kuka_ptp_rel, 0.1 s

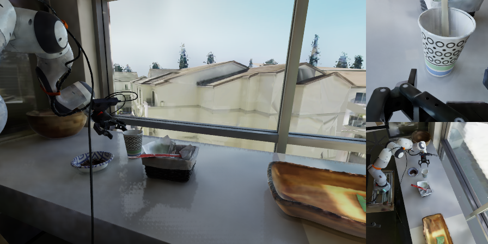R joints 38 44 1 -86 -46 83 -36, 540 187 87, 0 -88 -47, -100 0 0, 88. Camera -7 -470 343, 84 49 -23, 51 -86 1

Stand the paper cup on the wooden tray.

PTP_REL {A1 -0.51, A2 -0.38, A3 -0.09, A4 -1.03, A5 -0.09, A6 0.87, A7 0.15}
GRIP(87.3)
